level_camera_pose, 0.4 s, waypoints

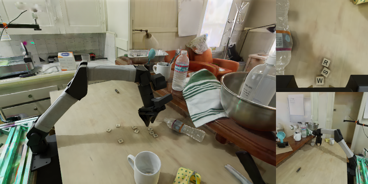R 68 447 532, 33 89 -32, -71 1 -71, 34. Camera 488, 1 47 88, 100 -3 0
R517612383533589468429501429034

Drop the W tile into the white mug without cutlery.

R518618383533588467429500429035
